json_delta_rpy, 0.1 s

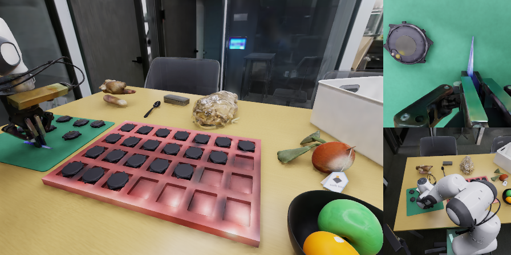R 381 316 16, 0 0 -100, -99 -14 0, 7. Camera 156 -345 330, 78 41 -47, 46 -89 -2

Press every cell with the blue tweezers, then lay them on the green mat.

{"arm": {"position": {"x": 0.9, "y": 0.4, "z": 8.6}, "grip": 0.00}}
